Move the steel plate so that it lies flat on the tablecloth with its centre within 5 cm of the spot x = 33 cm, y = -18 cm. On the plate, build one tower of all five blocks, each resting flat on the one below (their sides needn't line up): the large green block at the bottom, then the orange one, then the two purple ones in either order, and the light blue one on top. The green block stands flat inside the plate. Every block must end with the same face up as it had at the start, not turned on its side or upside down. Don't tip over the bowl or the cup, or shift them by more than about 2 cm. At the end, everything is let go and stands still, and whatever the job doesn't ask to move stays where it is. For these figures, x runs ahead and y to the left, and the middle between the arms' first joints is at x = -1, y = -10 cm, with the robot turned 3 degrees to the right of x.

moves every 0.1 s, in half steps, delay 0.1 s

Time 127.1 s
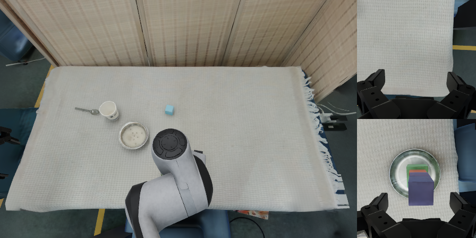C567 R495678272501600498483498402085e532551182 L379642276501600501495502400085e411558161

R500466591
R501492570
R499512575497502501500
R493524581
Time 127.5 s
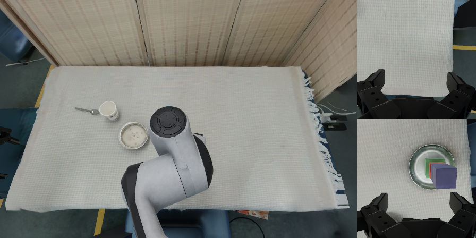C567 R494671283501600501482502402085e532552185 L379642276501600501495502400085e411558161

R491526596497504501500
R492522581
R490524584
R491526587
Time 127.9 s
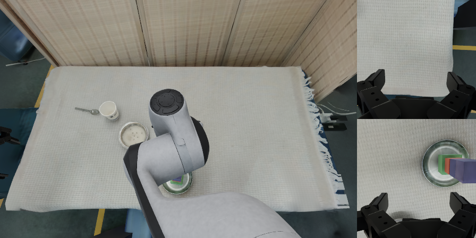C567 R493674294501600500480500402085e531553197 L379642276501600501495502400085e411558161

R491526596499504502500
R492522579
R491526582
R492530585
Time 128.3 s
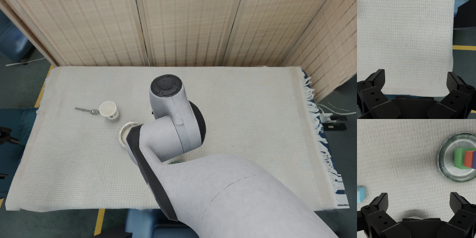C567 R492677306500600500479500402085e530556209 L379642276501600501495502400085e411558161

R490530593500502500500
R491524576
R492528579
R491532582498504499500
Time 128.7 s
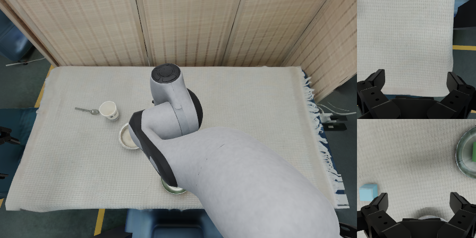C567 R491681317500600500478500402085e530561220 L379642276501600501495502400085e411558161

R491534591
R491528576
R488534579
R487538581501502498500
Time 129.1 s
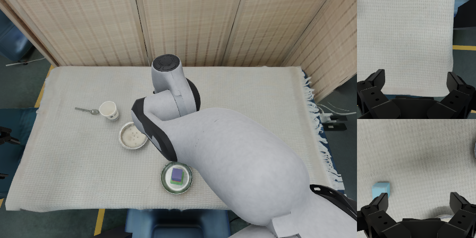C567 R490686329500600499476499403085e529568231 L379642276501600501495502400085e411558161

R485540589
R486532573
R485536571
R486536564501502498500
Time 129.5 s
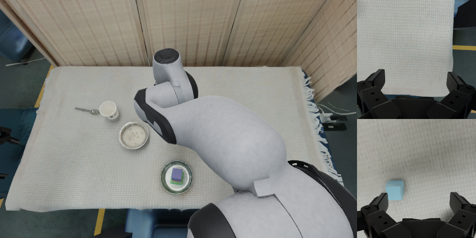C567 R490691338499600499475499403085e528575239 L379642276501600501495502400085e411558161

R486534560
R486530556
R487526549
R489514537
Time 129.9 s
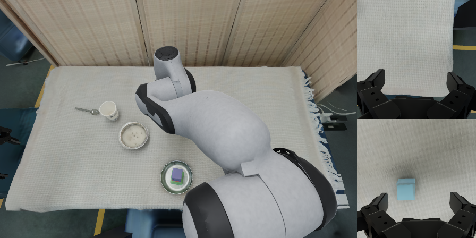C567 R489697345499600498473498404085e527582245 L379642276501600501495502400085e411558161

R491512527
R492510521
R495510515
R493512514
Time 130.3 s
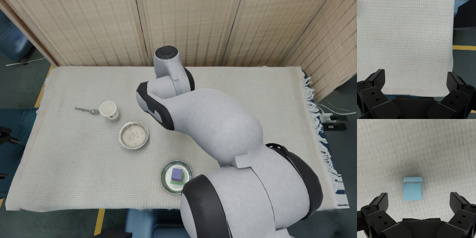C567 R488701348499600498473498404085e526586248 L379642276501600501495502400085e411558161

R494512513
R493514514
R493510514
R493504514506498496500
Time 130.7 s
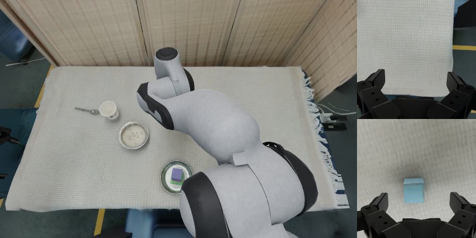C567 R488704349499600497473497404085e526588249 L379642276501600501495502400085e411558161

R494498513506498496500
R494494513506498496500
R492494512505498498500
R492494512505498498500
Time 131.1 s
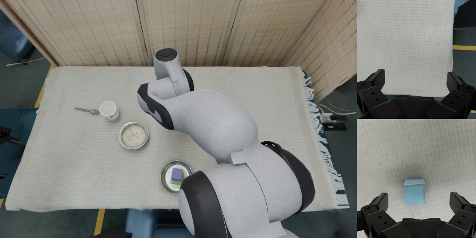C567 R488704349500600498473498404085e525589250 L379642276501600501495502400085e411558161

R493494510
R495496506
hold
hold
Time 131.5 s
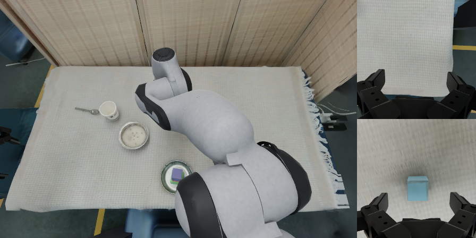C567 R487703350501600500474500403085e524589249 L379642276501600501495502400085e411558161

hold
hold
hold
hold
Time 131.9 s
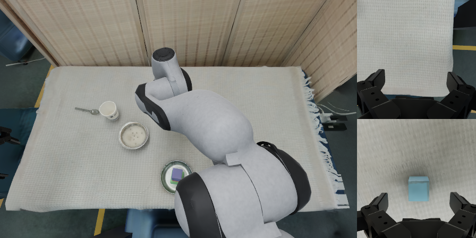C567 R488703351501600500474500403085e524589250 L379642276501600501495502400085e411558161

hold
R497510505
R495520511
R493544514
R493566514
R496572507
R498572499
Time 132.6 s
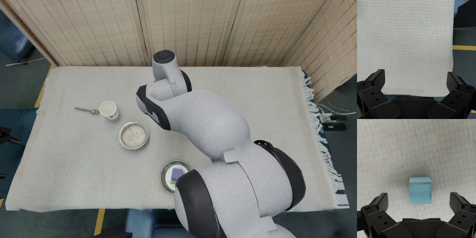C567 R487708351500600500474500404085e524592251 L379642276501600501495502400085e411558161

R500550500
R499530502
R498512504
R497502505
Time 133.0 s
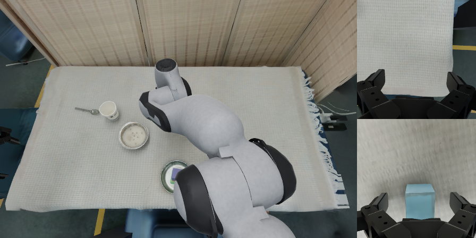C567 R488717351500600499473499404085e523596254 L379642276501600501495502400085e411558161

R497498505501500498460
R500500504501500498460
R500500504501500498460
R499500502501500498460
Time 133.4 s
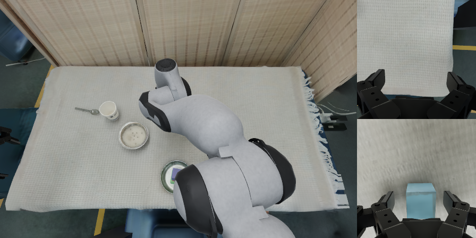C567 R487717351500600499473499404061e523596254 L379642276501600501495502400085e411558161

R499500502501500498460
R499500502501500498460
R500500500500500500467
R500500500500500500467
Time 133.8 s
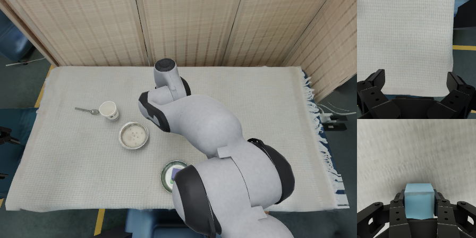C567 R487717351500600500474500404033e523596254 L379642276501600501495502400085e411558161

R503484495500500500467
R505468489
R506438465
R510408438
R515386398498498499490
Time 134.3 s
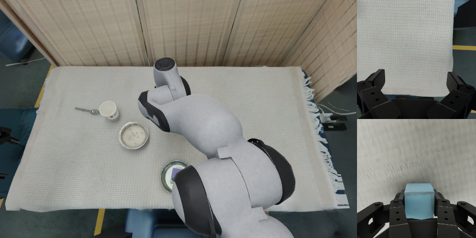C567 R487713352500600501474501404033e523592251 L379642276501600501495502400085e411558161

R519376362496496498490
R515404374
R518410359
R520414351496496503490
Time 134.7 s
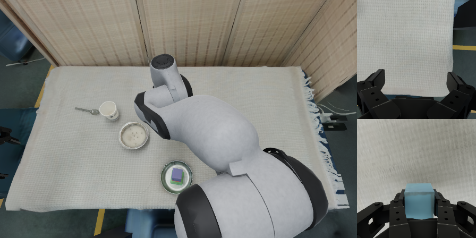C567 R488700342502600501475502403033e524580243 L379642276501600501495502400085e411558161

R520412338496496504490
R516430368497498505490
R519426362500496504490
R522424357500494504490
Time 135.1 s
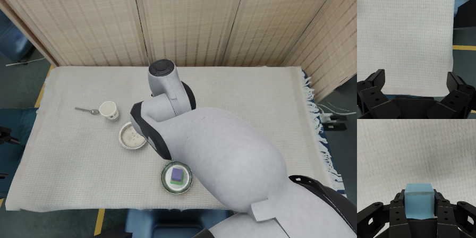C567 R489689326502600500476501403033e526568230 L379642276501600501495502400085e411557161

R524420342500494504490
R522438370498494504490
R525444376498494504490
R526452384498492504490
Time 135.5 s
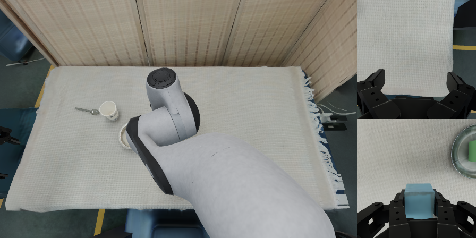C567 R490680311502600501476501403033e529559215 L379642276501600501495502400085e411557161

R525456381496492503490
R524464398497492501490
R522464393497492501490
R523464386499492502490
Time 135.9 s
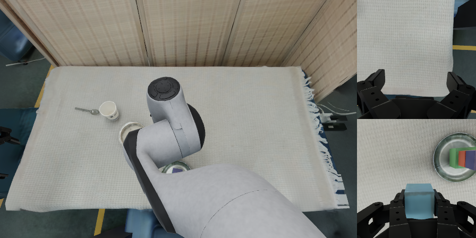C567 R492674300501600501477501403033e530554203 L379642276501600501495502400085e411557161

R523464377497492501490
R524470393499492502490
R521480390499492502490
R519490393499492502490
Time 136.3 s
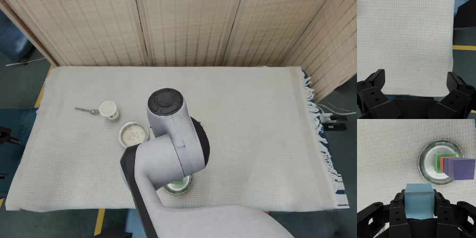C567 R493669290501600500479501402033e532552191 L379642276501600501495502400085e411557161

R516500394497492501490
R515502402497494501490
R516502414497494501490
R515510429500494500490
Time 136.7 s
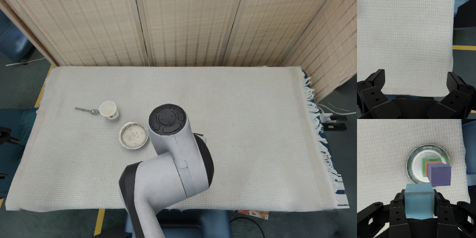C567 R494668279501600500480500402033e533551181 L379642276501600501495502400085e411557161

R516516441500494500490
R514520449499494502490
R510522456
R509524460501494503490
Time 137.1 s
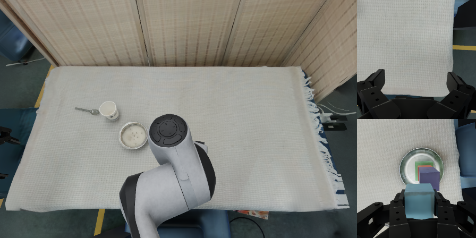C567 R495669275501600499480500402033e534551178 L379642276501600501495502400085e411557161

R508522461501494503490
R508522461501494503490
R509516464
R509512469
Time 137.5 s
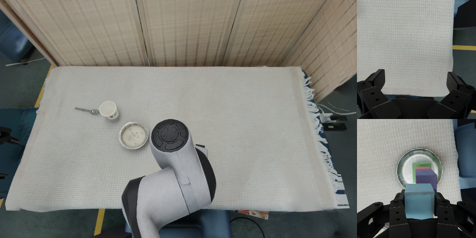C567 R495672274501600499480499402033e534551178 L379642276501600501495502400085e411557161

R508508470
R507506472
R507506472
R507506472
